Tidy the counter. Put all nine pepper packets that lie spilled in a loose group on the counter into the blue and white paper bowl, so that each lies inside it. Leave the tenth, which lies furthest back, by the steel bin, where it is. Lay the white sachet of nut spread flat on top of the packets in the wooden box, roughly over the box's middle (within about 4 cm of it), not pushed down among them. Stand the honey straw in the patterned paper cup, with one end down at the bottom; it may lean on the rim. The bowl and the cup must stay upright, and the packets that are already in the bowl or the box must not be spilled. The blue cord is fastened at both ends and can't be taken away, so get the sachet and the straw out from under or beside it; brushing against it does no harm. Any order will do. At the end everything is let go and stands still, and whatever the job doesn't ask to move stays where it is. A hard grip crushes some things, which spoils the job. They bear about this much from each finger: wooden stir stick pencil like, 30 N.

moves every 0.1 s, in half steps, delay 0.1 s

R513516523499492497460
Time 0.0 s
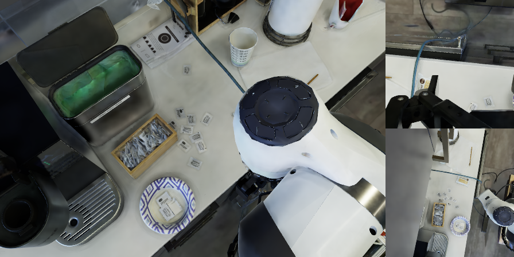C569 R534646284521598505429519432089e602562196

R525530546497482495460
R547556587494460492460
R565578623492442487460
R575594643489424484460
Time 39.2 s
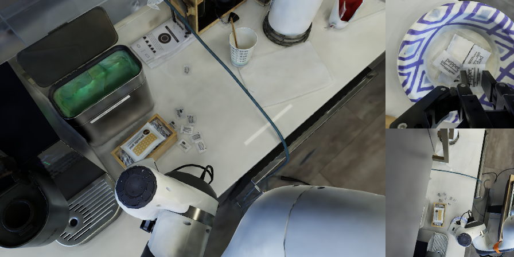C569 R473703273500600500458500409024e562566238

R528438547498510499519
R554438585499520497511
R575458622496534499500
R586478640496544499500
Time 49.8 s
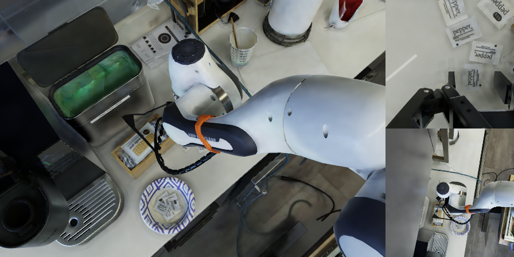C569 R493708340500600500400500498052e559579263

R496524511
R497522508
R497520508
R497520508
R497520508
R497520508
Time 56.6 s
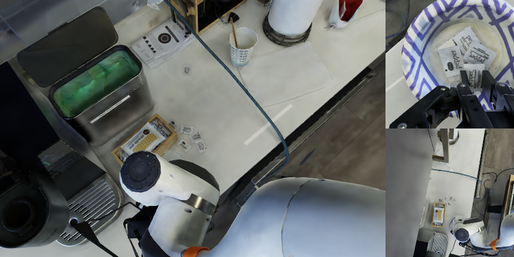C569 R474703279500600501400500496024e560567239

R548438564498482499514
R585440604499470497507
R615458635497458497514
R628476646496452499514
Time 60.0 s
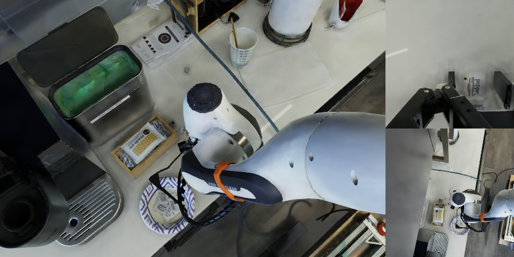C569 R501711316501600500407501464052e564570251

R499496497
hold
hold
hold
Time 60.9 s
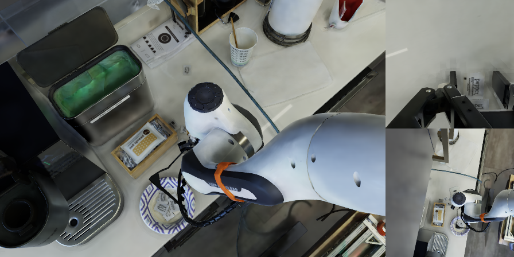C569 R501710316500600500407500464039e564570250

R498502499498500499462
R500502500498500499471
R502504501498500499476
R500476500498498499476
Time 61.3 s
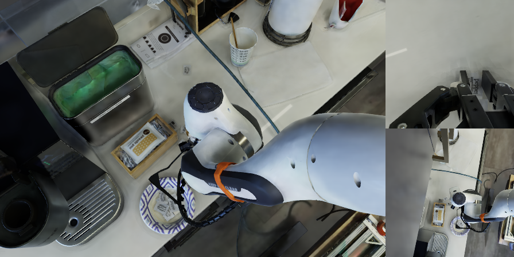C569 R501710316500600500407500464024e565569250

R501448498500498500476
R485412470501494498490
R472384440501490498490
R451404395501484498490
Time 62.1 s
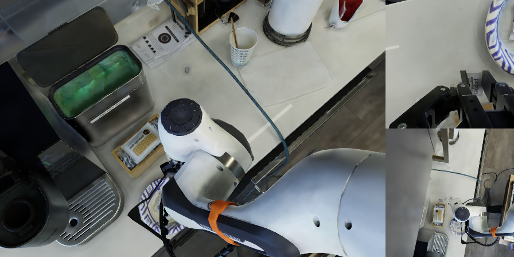C569 R488695292500600499413499450024e568563237

R446508364
R455518394
R460528417
R473536453504504501490
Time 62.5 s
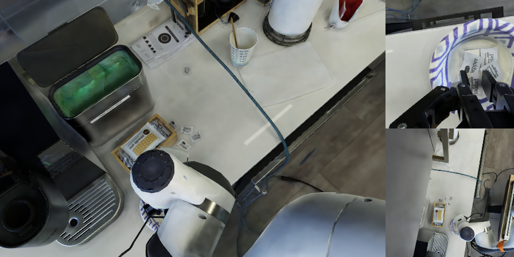C569 R480697272501600498415500447024e566563233

R484544480506504502490
R488536498506504502490
R490528505
R489516507
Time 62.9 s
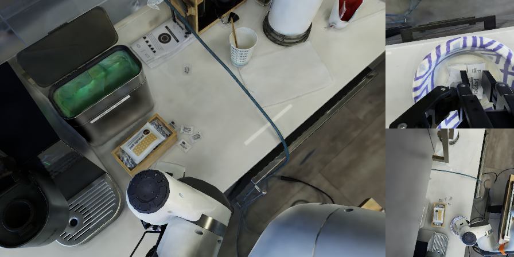C569 R479702269501600498415500448024e565564233

R489510507
R489508507
R489508507
R492508506
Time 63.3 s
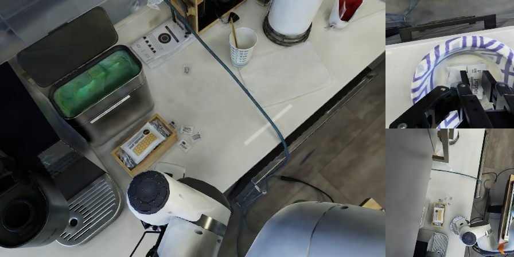C569 R479702269501600499414500448024e564564234

R495506503
R497504503
hold
hold
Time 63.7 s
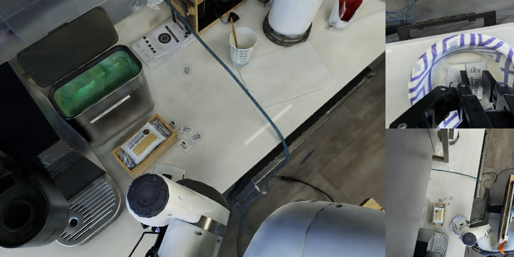C569 R478703269500600500414500449024e564564234

hold
hold
hold
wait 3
R503472509498498499514
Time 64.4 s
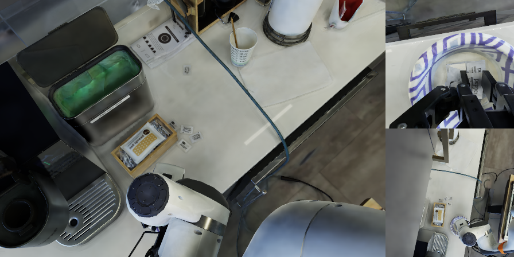C569 R478703270500600500414500449024e564564234

R506448519498496499514
R527442564493466489514
R552442604489438477507
R566458630485412470520
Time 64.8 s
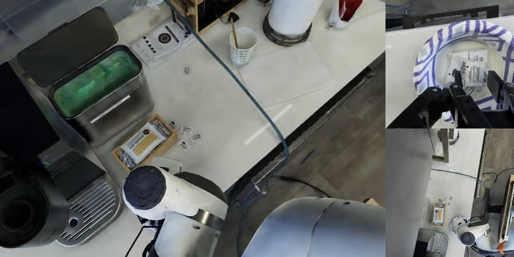C569 R479698277503600501421503439038e564564235

R567476640480398466520
R560496636478390463517
R551510631475386460507
R547514636475388460500
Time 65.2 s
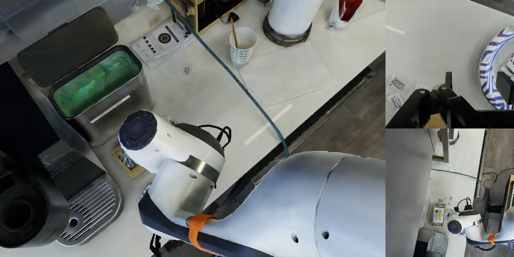C569 R490694299521598501464509407058e563567242

R549514645475390460500
R546522640480418470500
R545532631484446480500
R534550595487470487500
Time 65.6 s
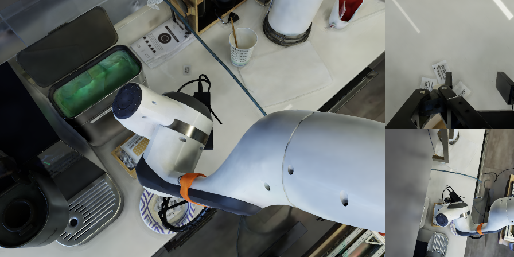C569 R498697320534594508509505401058e558573252

R525564565490484492500
R510562533491490495500
R497554514492494497500
R492536506496494501500
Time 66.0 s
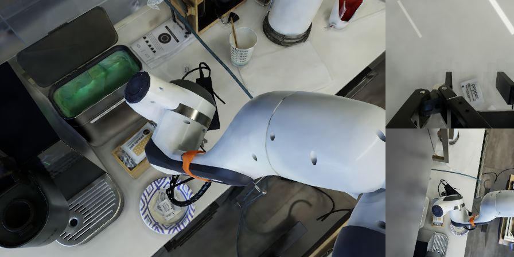C569 R502706328538592507514501401058e555579259

R490522505497496503500
R492510504
R494504504
R495504503
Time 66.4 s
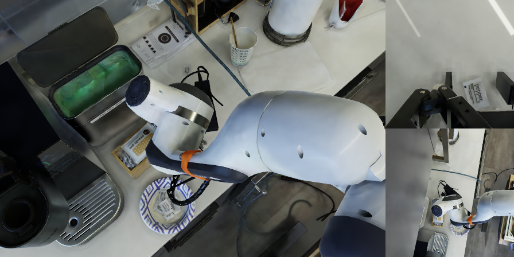C569 R502709328538592506515501401058e554581261

R497506503
R498504499
R501504496
R501502496
R501502496
R501502496
R501502496
R503502497
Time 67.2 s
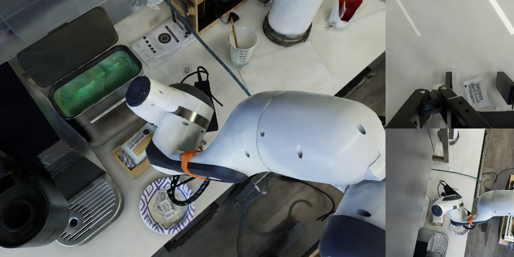C569 R501709328538592506515501401058e554581261

R503502497
hold
hold
R501496498
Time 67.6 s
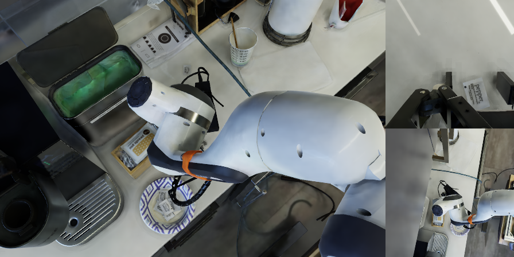C569 R502710328537593506516500401058e554581261

R499496497
R499496496
R499496496
R499496496
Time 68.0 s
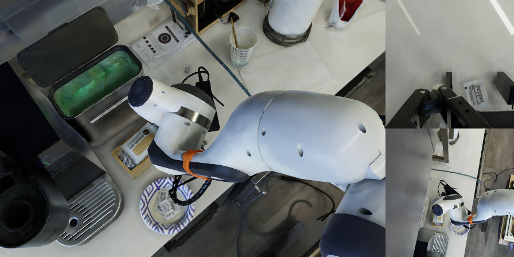C569 R502710328537593506516500401058e554581261

R501496498
R501496498
R501496498
R501498496
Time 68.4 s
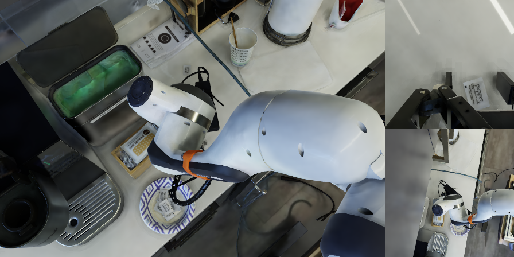C569 R502710328537593506516500401058e554581261

hold
hold
hold
hold
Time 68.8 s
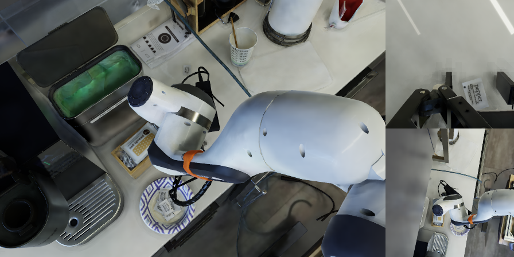C569 R502710327537593506516500401058e554581261

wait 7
R500500500500500500460
R500502500500500500460
R500502500500500500460
R500502500500500500460
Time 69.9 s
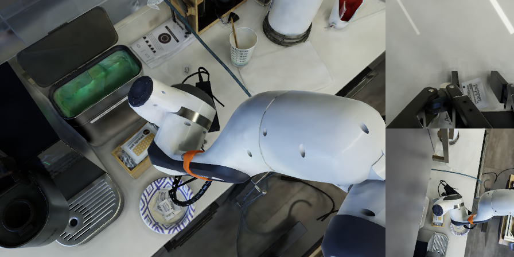C569 R502710327537593506516500401034e554581261

R499502502500500500466
R500504500500500500475
R499478502500500500475
R499452502500500500475
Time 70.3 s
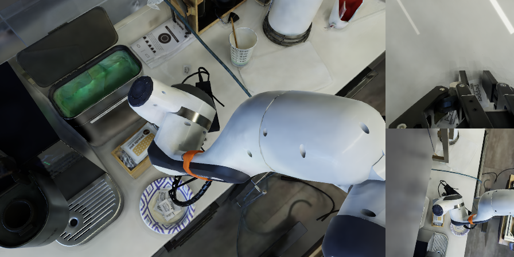C569 R502710327537593506516500401026e555580260

R498406493
R499366485
R485382438
R470412393
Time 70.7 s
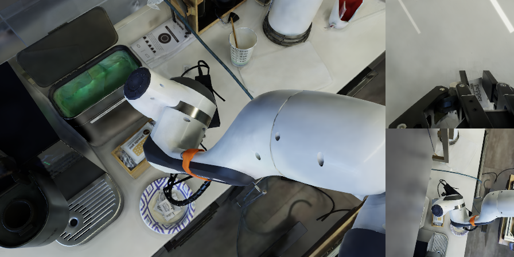C569 R500696326535593506515501401026e557576256

R461458356
R462488336500500494490
R463502334500502494490
R465502339502504494490
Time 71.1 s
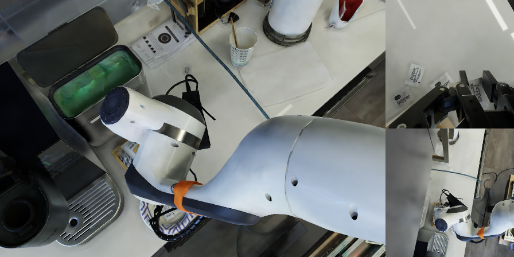C569 R492692303535594505518499402026e558571247

R470504357504504495490
R475504374504506495490
R484524408503506497490
R490542440503506497490
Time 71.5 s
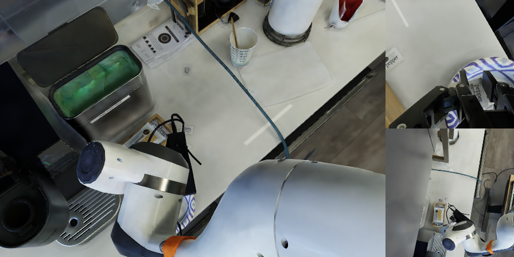C569 R486694282536593505518499402026e557569242

R499548472503506499490
R494550492
R491538503
R489526509
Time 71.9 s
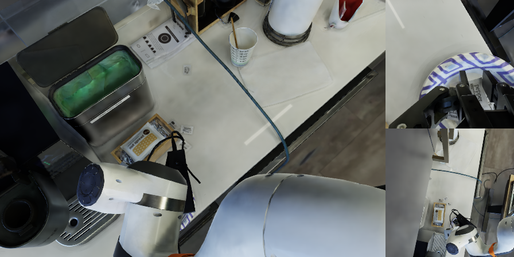C569 R487700277537593504517498402026e556570241

R488516511
R489510513506502500490
R492508512
R491506509
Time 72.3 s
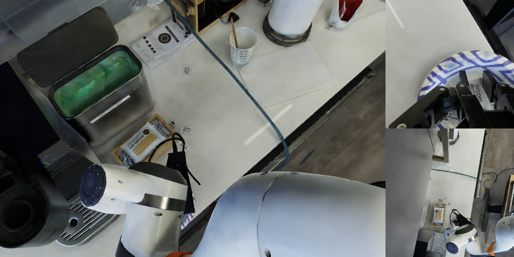C569 R487701278537593505516499401026e555570242

R492504506
R492502504
R496500501
hold
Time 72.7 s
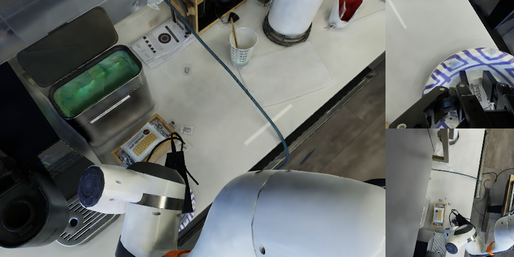C569 R486702279537593506516500401026e554571243

hold
R503498499
R504498499
R504498499
R504498499
R503498499
R503498499
R503498499
R503498499
R503498499
R503498499
R503498499
R503498499
R503498499
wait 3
R501474511499504502514
